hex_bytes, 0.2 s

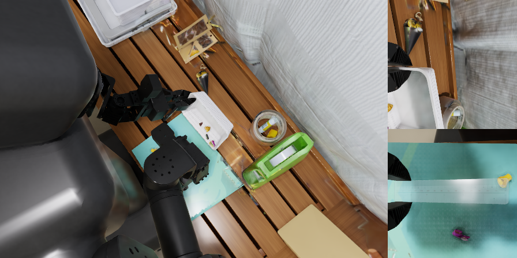R -12 1052 101, -1 99 -16, 75 11 65, 30. L -9 1020 337, 83 48 27, 35 -8 -93, 3. Camera 1104, 0 97 23, 100 0 0

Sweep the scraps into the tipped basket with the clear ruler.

88A70A8518387F0769FFF7E47EC7CA800800800FFF
